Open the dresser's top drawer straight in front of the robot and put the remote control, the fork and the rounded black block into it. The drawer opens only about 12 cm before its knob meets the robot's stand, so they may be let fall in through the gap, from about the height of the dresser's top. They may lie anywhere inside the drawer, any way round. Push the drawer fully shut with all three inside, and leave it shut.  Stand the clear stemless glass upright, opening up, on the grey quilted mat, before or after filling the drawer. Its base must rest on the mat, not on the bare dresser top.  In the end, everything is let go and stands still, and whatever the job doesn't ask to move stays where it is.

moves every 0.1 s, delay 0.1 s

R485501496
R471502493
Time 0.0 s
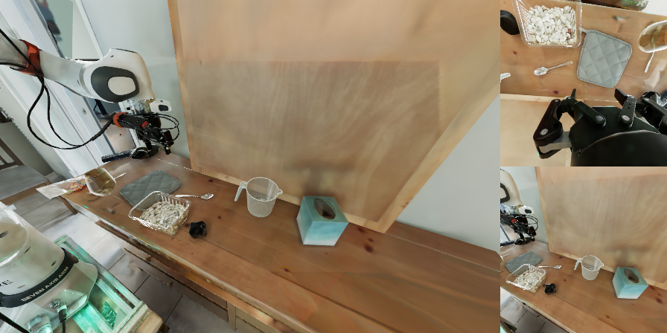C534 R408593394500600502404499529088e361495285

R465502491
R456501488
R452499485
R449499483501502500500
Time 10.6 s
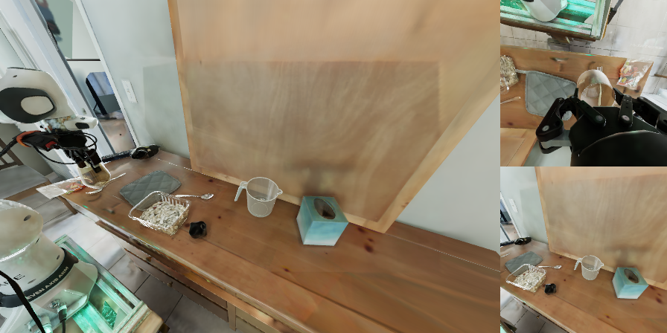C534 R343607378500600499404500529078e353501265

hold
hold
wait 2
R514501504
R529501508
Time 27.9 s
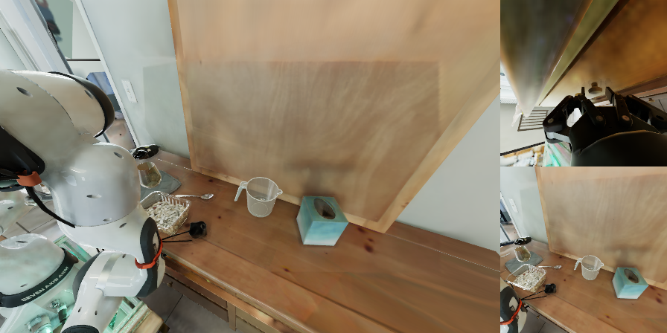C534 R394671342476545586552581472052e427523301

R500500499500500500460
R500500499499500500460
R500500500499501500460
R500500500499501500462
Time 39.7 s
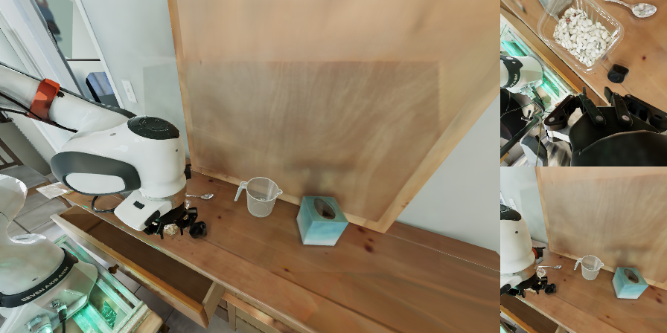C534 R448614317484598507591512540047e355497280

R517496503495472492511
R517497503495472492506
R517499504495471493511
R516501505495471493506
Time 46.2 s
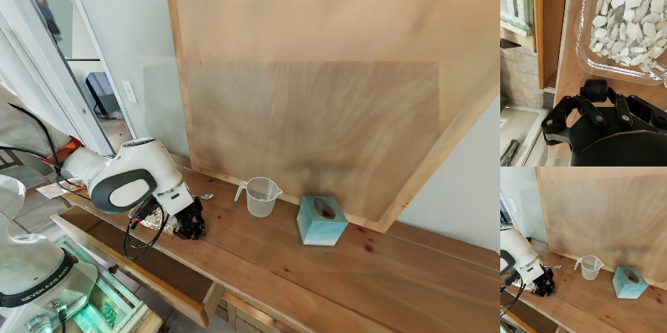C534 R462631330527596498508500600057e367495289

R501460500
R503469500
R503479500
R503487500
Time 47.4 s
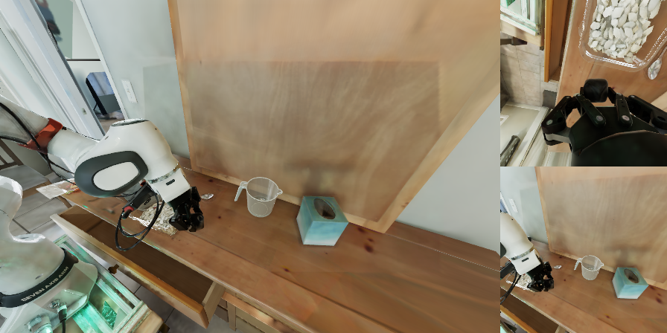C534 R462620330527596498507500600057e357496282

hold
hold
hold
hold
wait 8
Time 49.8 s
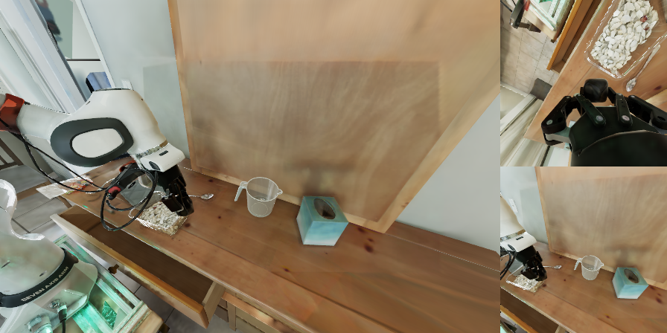C534 R452606335525597496474511596057e347500271

R467498512492473504490
R467499512492473504490
R467499512492473503490
R467499511492473503490
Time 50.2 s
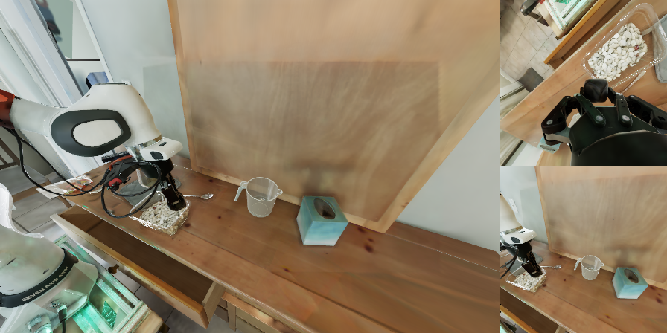C534 R444606340522597494449517584057e347502267

R467499511492473503490
R468499510492473504490
R468498510492473504490
R469498510492473504490e506506483
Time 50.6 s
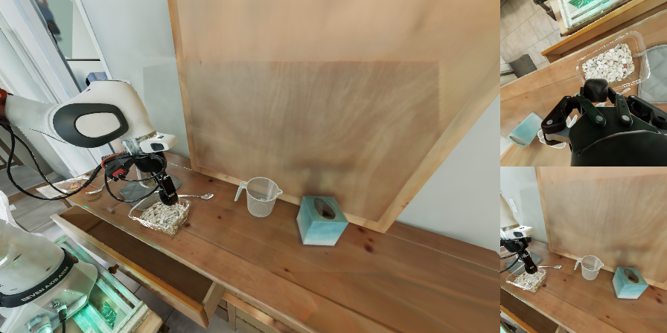C534 R436606344519598491428521566057e349502264

R470497510492473503490e508505484
R471497511492473503490
R472496511492473503490
R474495511492474503490
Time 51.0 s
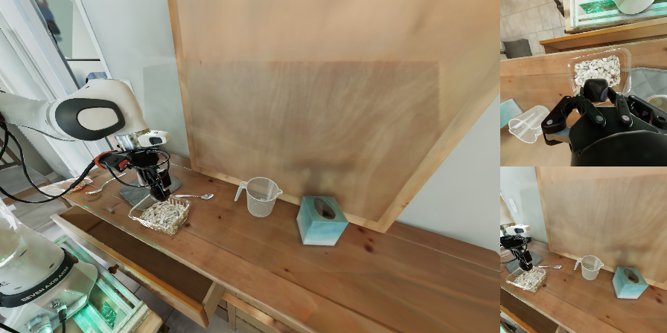C534 R427606349518598487412522542057e353502262

R474495511492474503490
R474495512492474503490
R475496512491473504490
R475496513491473504490
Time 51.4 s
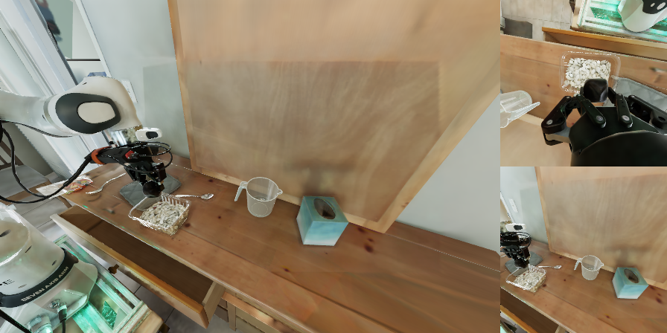C534 R418606353518597484403520515057e356502261

R476497513491474504490
R476497514490474503490
R476498514490474503490
R476499513490474503490
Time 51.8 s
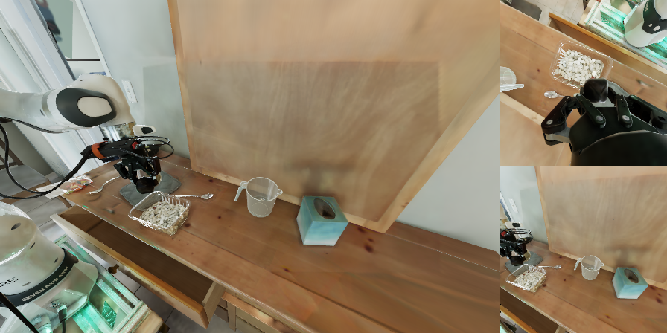C534 R410606357518597481402516487057e360502262

R477499512490474504490
R477499510490474504490
R477499509490474504490
R477500508490474503490
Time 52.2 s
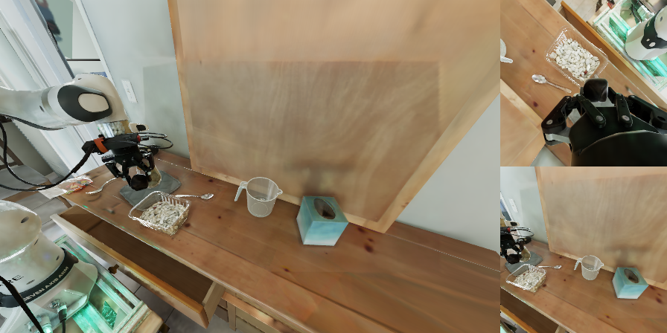C534 R402606361520596478409509460057e364500266

R476501507490474503490
R475501505491474503490
R475502504491474503490
R474502503492474503490
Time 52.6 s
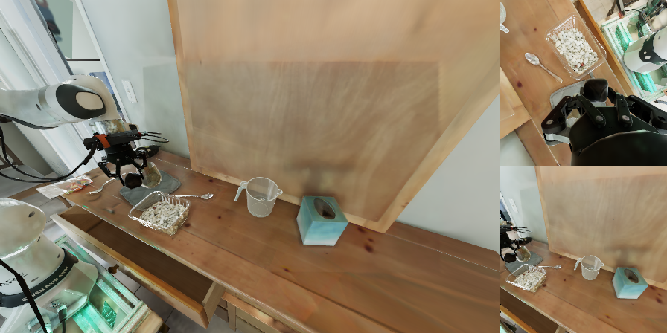C534 R394607363522594475423501436057e366499269

R473503501492474504490
R472504499492474504490
R472505497492473504490
R472506494492473503490
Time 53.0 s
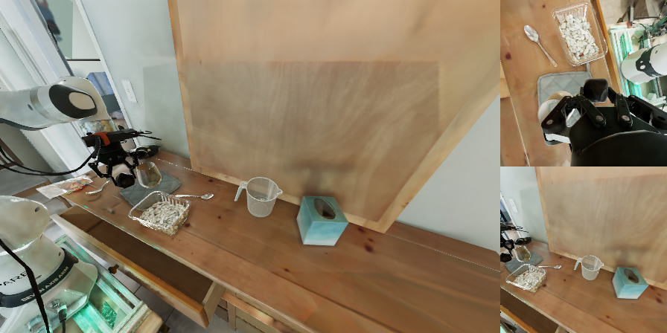C534 R385608364525593474443493418057e368498271

R471508492492473503490
R471509489493474503490
R471510487493474504490
R472511486493474504490
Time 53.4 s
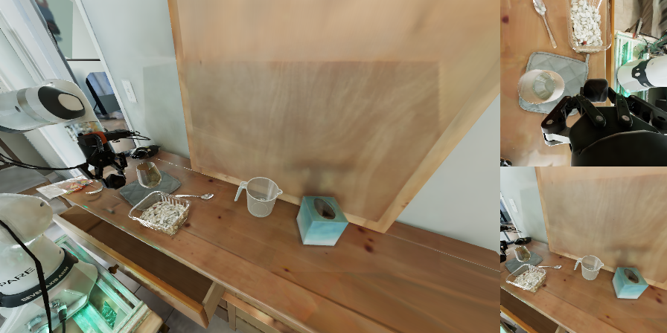C534 R375610363528592474468484407057e370498272

R472511486493473504490
R472510486493473504490
R471510487493473504490
R471511487494474504490
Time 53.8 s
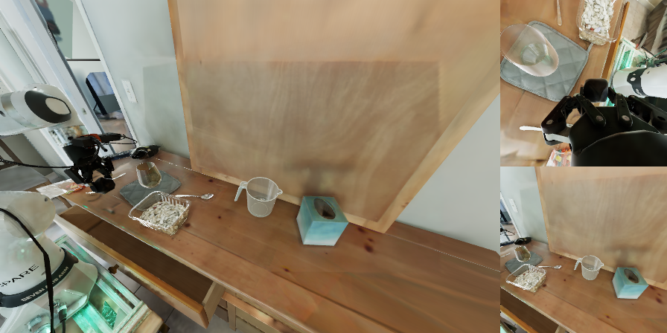C534 R366613360531592475495475403057e372498272

R472511488494474504490
R472512488494474504490
R472513489494473504490
R471514490494473505490
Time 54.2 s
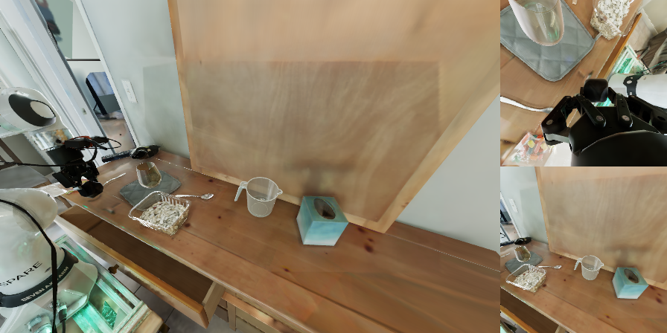C534 R356615356534591476522468408057e373498274

R470514491494473505490
R470515492494473505490
R470515492495473505490
R470515492495474505490
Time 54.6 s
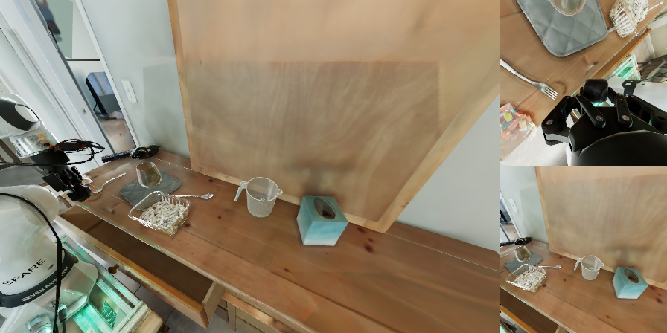C534 R347618353536591478547462420057e374497277

R470515492494474506490
R473516492494474506490
R475517493494473506490
R479523492499478503490
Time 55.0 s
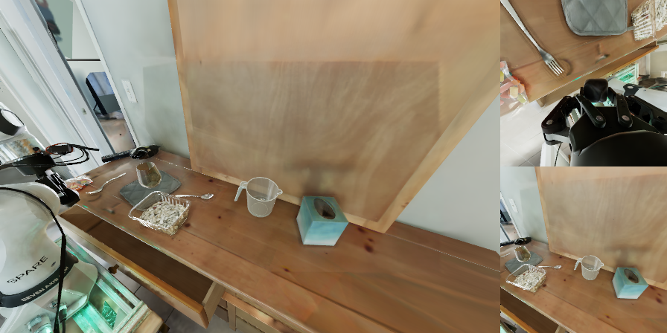C534 R338621350537591481568460439057e373496280

R482528490504483500490
R491537488511489497490
R499544486516494494490
R507544491518498493490
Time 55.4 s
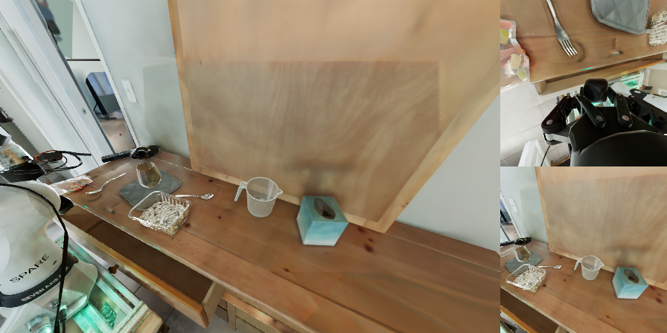C534 R331628347539591489578461450057e370496283

R510543496517499494490
R511537505514500496490
R510532512511501497490
R508522512507501499490
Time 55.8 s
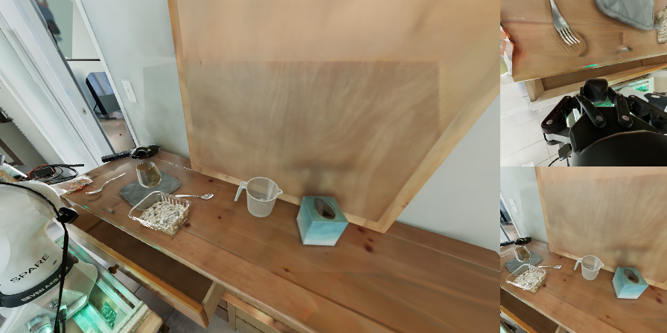C534 R333640345545589503577463447057e365495287

R507520513505501500490
R506517513504501501490
R506516513503501501490
R505512510503501501490
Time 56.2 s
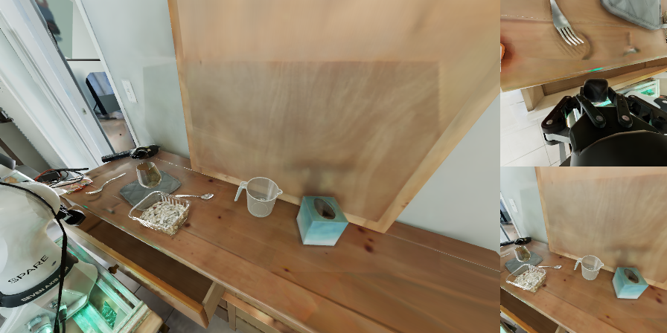C534 R334645347546589505576464446057e360495292

R504511510503501500490
R503510510503501501490
R502510511503501501490
R502511511503501501490
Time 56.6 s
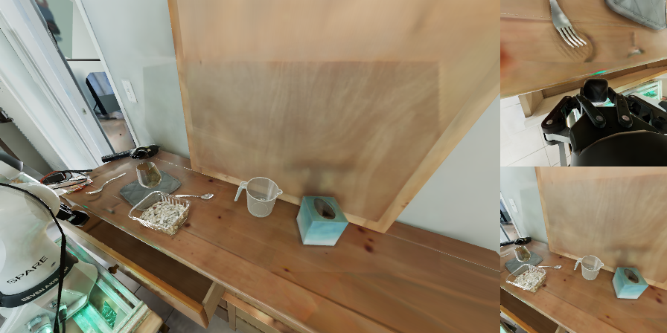C534 R335648348546588505576464446057e358495296

R503511511
R502510509
R502508507
R501505506
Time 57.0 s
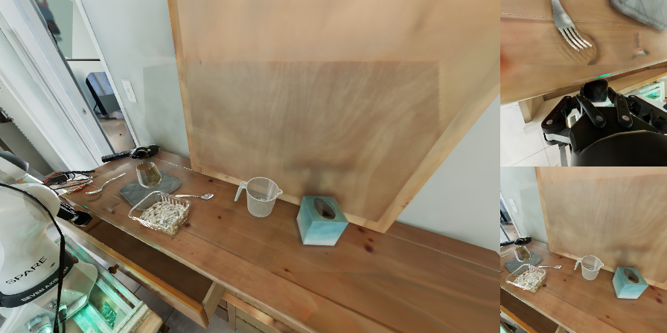C534 R336650350547588506575463446057e356495299

R501503506
R501503506503500502490
R502502505503500502490
R502502503
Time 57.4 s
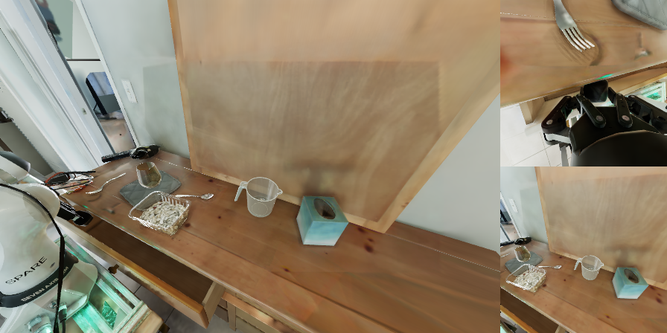C534 R336650351546588506576464445057e355496300

R503502500
R502501498
R502501498
R501500498
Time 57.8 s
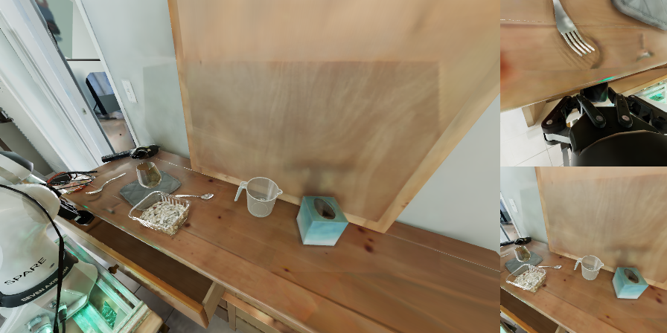C534 R336651352545589507576466444057e355496301

hold
hold
hold
hold
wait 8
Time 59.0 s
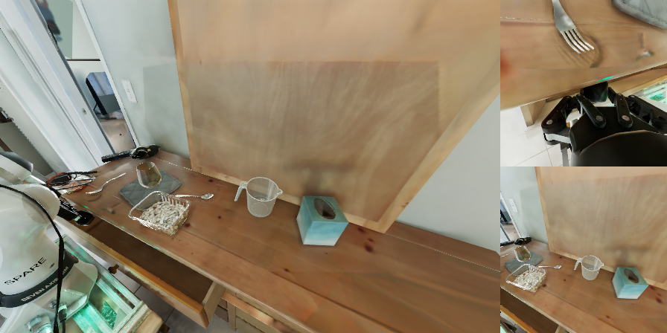C534 R336651351545589508576466445057e355496301

hold
hold
hold
R500500500500500499516
R500500500500500499516
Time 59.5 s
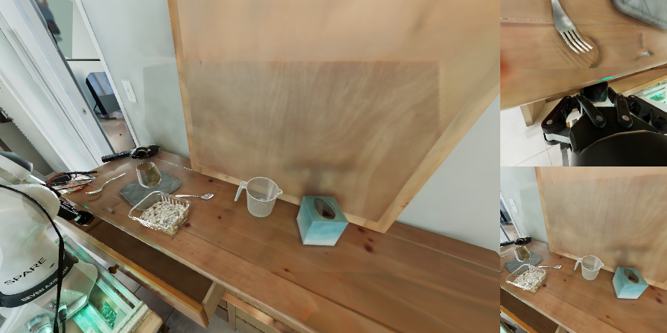C534 R336651351545589508576466445057e355495300

R500500500500500499516
R500500500500500499510
hold
hold
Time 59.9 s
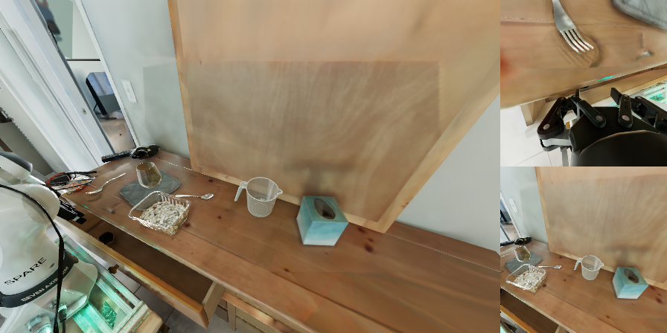C534 R336651351545589508576466445073e355495300

hold
hold
hold
hold
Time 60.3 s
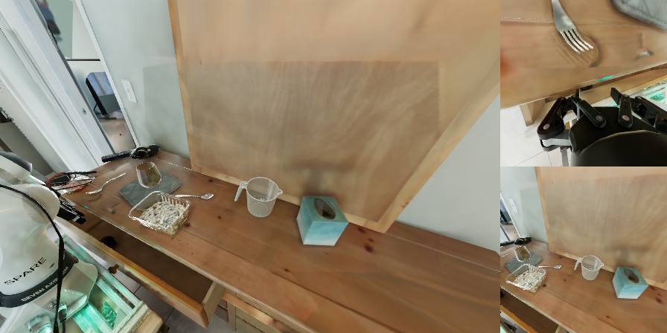C534 R336651351546589508576466445073e355495300

hold
R492487498
R484474494
R484456496
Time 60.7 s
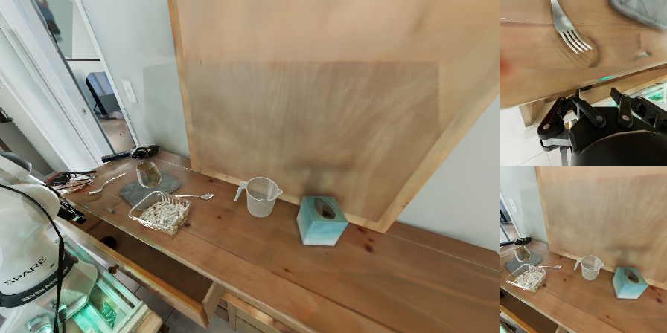C534 R336650351547588508575465444073e356495299

R488443498
R501433508499498502500
R513429516499498503500
R515443525496496509486
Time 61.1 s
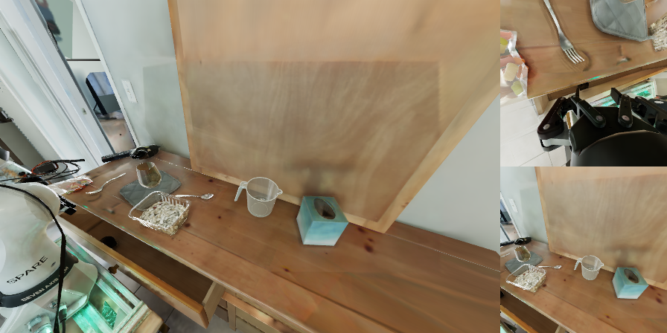C534 R334635353549587508573464443073e363495288

R512460532493493514485
R508476529492492516488
R505486533491491517482
R500492538491490519484
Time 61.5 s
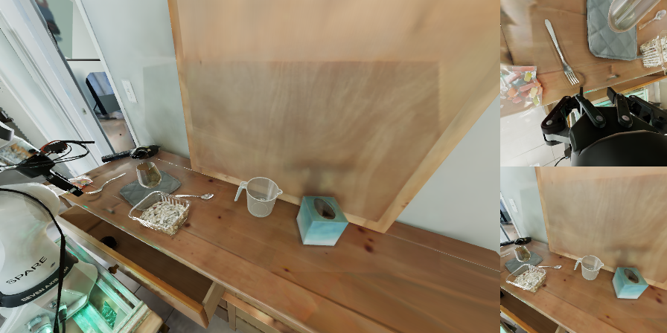C534 R339622362541591508579469447057e373497278

R496495538491490518487
R494496540492490519495
R492497539494490518500
R491499537495491517500
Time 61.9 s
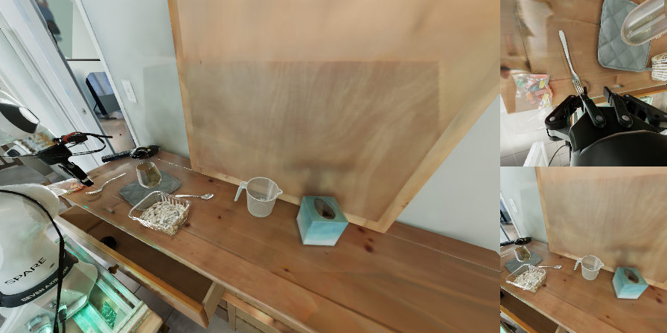C534 R340619372526597504587479456042e375497279

R492501531496493514500
R492501527496493512500
R491502524497493511500
R491502521498494511500
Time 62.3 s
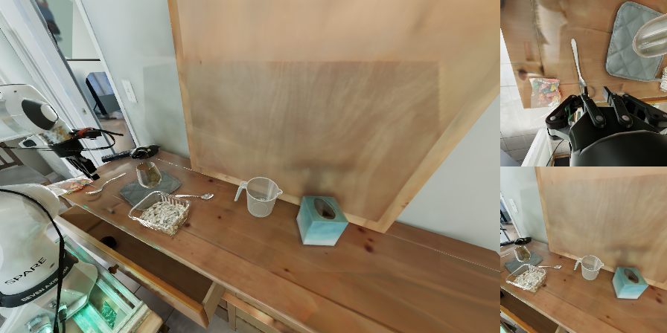C534 R340617380514599502591488462040e375496283

R490502519498495510500
R490502517498495509500
R490501516498495508500
R490501516499495508500
